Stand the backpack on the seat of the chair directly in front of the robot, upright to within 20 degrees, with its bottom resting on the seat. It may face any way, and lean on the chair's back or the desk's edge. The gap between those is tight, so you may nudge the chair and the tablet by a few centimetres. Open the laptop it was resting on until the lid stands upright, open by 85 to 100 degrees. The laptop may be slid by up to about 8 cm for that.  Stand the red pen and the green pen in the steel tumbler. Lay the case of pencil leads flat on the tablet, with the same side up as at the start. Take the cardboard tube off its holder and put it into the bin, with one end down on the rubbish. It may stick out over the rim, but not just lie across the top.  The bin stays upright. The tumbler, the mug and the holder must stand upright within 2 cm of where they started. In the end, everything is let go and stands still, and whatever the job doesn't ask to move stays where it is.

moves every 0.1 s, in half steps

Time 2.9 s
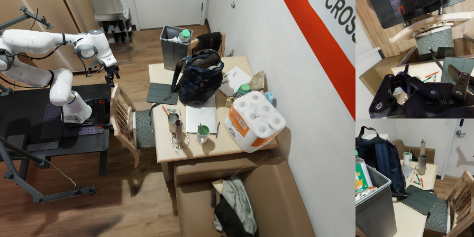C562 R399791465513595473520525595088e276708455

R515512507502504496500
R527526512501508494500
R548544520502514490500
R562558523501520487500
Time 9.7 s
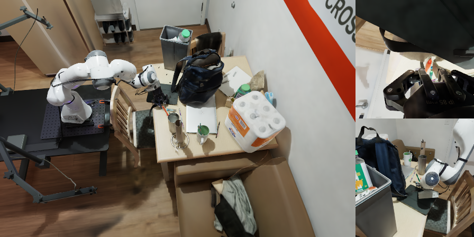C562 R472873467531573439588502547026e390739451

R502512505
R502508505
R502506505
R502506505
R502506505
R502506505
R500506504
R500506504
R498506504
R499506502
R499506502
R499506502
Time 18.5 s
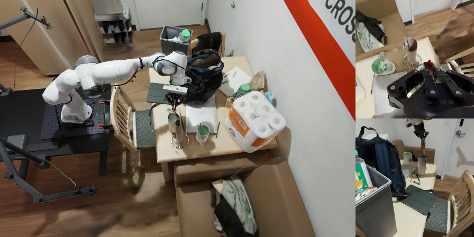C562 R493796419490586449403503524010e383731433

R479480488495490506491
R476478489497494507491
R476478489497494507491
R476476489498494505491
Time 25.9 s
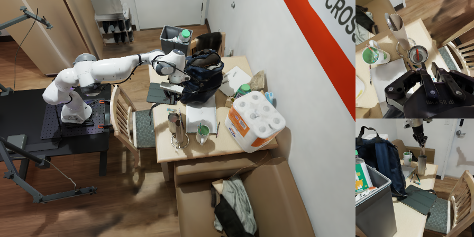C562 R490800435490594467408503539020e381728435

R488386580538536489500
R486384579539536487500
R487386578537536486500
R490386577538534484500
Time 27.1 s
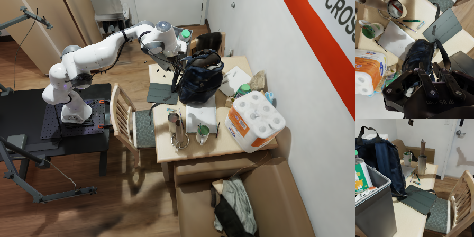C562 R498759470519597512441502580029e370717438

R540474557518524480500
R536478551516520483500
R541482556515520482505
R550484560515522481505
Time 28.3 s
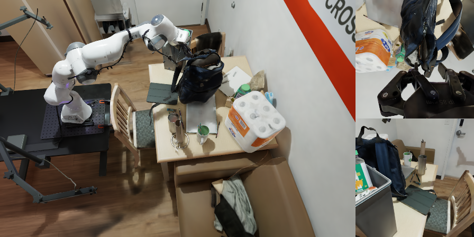C562 R522754497556581516473500596052e375719446

R579502549505520480506
R573502542504516482505
R566502534503514484500
R558504526501512487500
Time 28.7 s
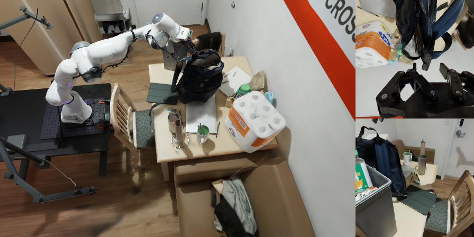C562 R530754503564575513481500598057e379723451

R545504516500508491500
R541504512499508493500
R537506510499506493500
R537506510499506493500
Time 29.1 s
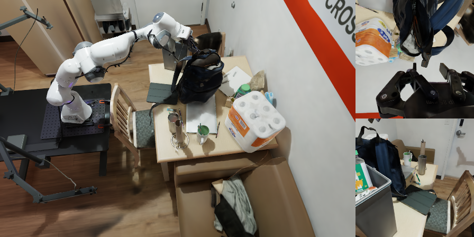C562 R533753506568573511484499599057e381725454

R536508512498506495500
R536510512498506495500
R535510514498506495500
R533510510498506495500
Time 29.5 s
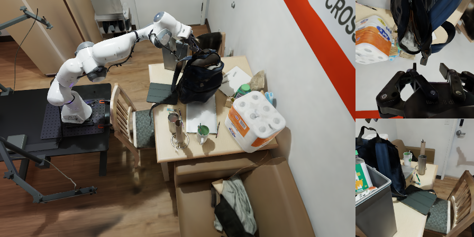C562 R535753507570571510486499599057e382727456

R528510506
R523510502
R521510498
R519510497
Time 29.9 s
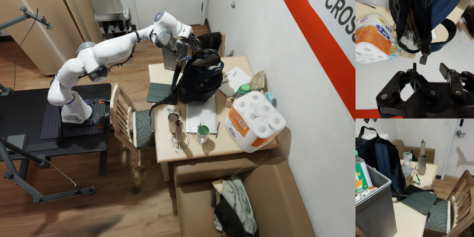C562 R537754508571570509487500599057e384729457

R516510498
R512506499
R505500498
R500496496
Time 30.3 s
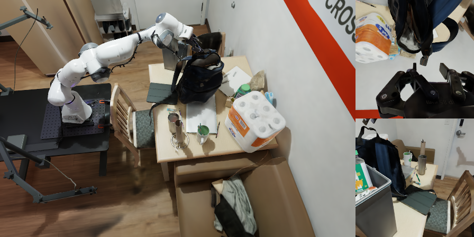C562 R539755508571570509488500599057e385732458

R497494497
R495496498
R495498498
R496500500
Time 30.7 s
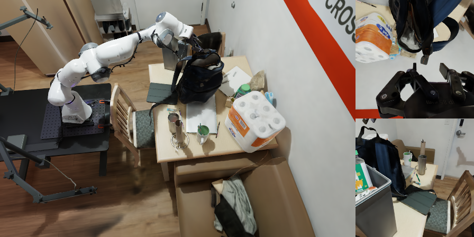C562 R539754508571570508488500599057e385732458

R496502500
R496500500
R496500500
R496500500
R496500500
R496500500
R496500500
R496500500
R500508500
R505514498
R516530498
R528542497
R529542498
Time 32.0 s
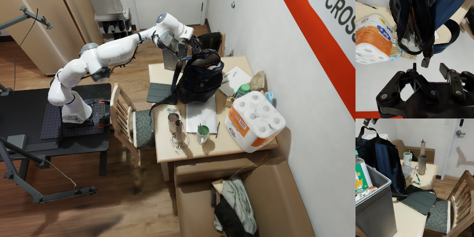C562 R539758508570571507489501599057e386733458

R535540500
R539532502502496496500
R538526504502496495500
R538522504502496495500
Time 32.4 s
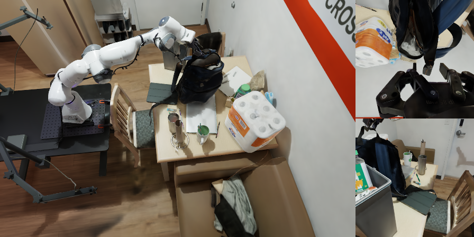C562 R541763507569572507488501599057e388736459

R538518504502496495500
R533510504501496494500
R533510504501496494500
R531512503501498494500
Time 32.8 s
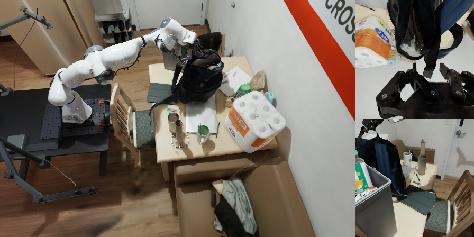C562 R543765507569572508488501599057e389739460

R532516501501498494500
R529514500
R526510501
R524504500501498494500
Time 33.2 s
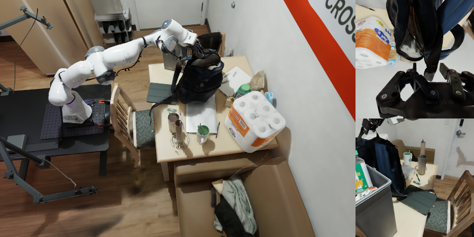C562 R544767507569572508488500599057e390740461

R522502501501498494500
R522500501501498494500
R522502501501496494460
R520502500500498496460
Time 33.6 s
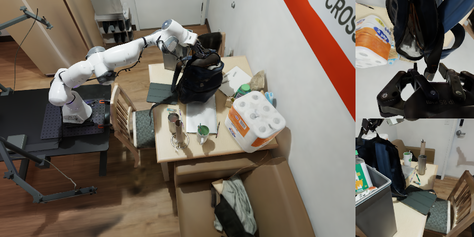C562 R546767508570571508487501599049e391742461

R515502500502498496460
R511498500501500498460
R504496500501500498466
R500496500500500500476
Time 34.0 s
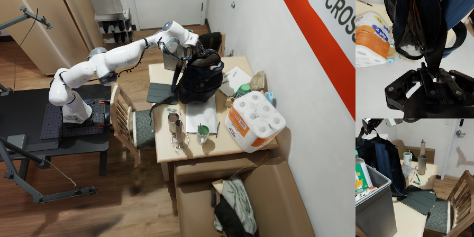C562 R547768508571570509487500599020e392745462

R498496499500500500481
R496496500500500500481
R496496500500500500481
R496496500
R496496500
R496496500
R496496500
R496496500
R496496500
R496496500
R496496500
R496496500
R496496500
R496496498
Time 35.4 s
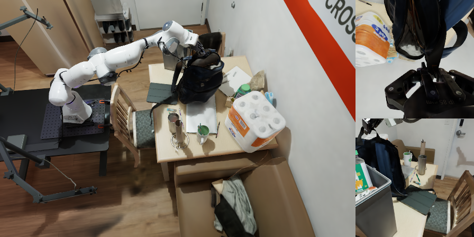C562 R547767508571570509486501599019e392744462

R498498495
R499498493
R501500494
R501500494
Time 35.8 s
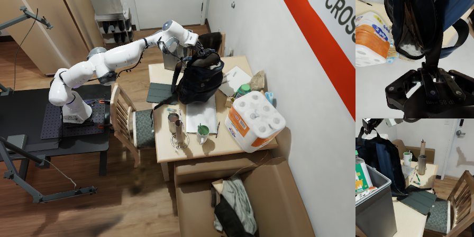C562 R547767508571570509487501599018e392744462

R502500496
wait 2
R501492498
R501486498
R499466497
R497444497
R491416496
R487390499
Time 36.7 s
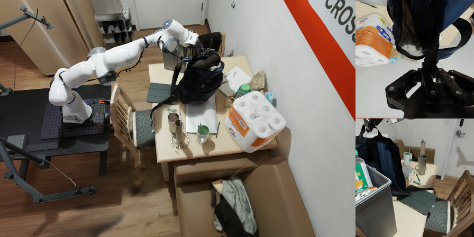C562 R546765505570571506489502599017e391743462

R473388497503490497490
R471404502504488495490
R456414487504482495490
R460436486503484497490
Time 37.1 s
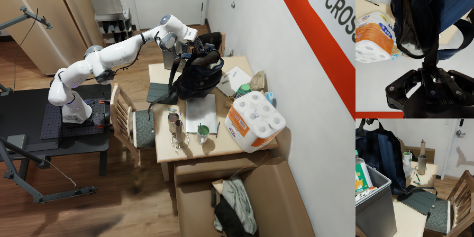C562 R543755502570571509486501599016e389737459

R445448471503478497490
R433454463502476496490
R424454459502472495490
R414452452501472494490
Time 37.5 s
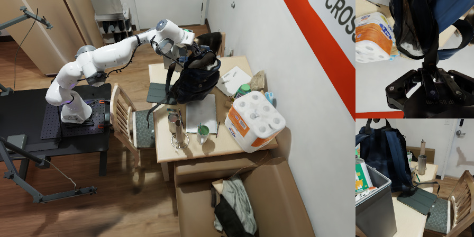C562 R536754495567572517476500597016e382727448

R405450453501472494490
R407450458501472494490
R405448464501472492490
R407446469502472490490
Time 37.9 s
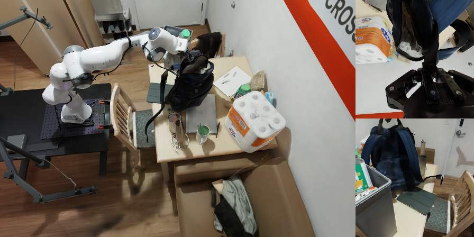C562 R524754486563573525464499593016e370716437

R413442474503474488490
R414438477504476486490
R413434478504476486490
R419430479503476484490
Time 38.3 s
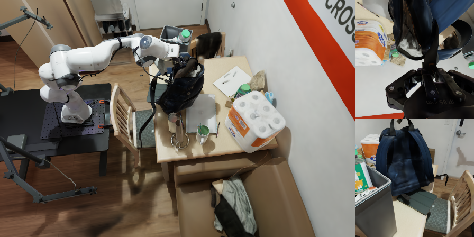C562 R509756481558574534452497588016e357709431

R422426478503476484490
R427422478504478482490
R433418479504478482490
R436412478506478481490
